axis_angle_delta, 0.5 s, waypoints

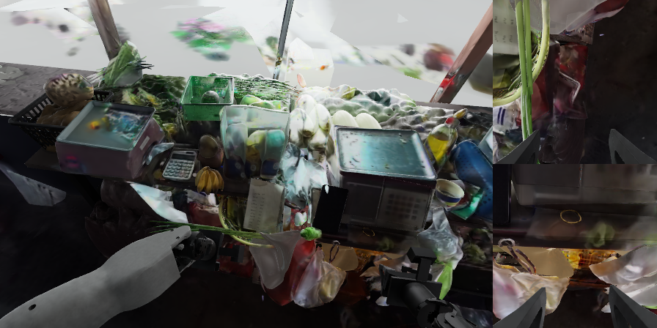R 433 -257 61, 80 5 -60, 6 -100 0, 52. L 442 210 -41, 35 -16 -92, -94 -3 -35, 55. Base. Head 10 47. Camera 145 70 685, 68 11 -73, 17 -98 1

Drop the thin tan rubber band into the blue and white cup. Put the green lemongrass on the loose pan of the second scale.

right position: 0.0 0.0 0.0; rotation: 1.00 -0.03 0.02 0.1; gripper: 5.2
left position: 0.0 0.0 0.0; rotation: 0.73 0.19 0.66 0.1; gripper: 5.5
base: 2.5 0.2 0.1
